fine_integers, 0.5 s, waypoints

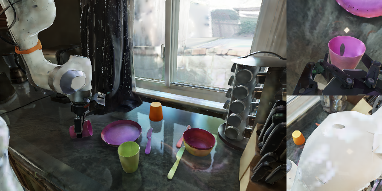R 351 186 27, -13 12 -98, -76 -64 2, 88. Camera -12 -356 457, 80 45 -41, 47 -88 -4
35090,18604,2704,-27888,13002,2584,8841

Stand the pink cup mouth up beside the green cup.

35117,18719,2970,-26878,11981,5317,8849
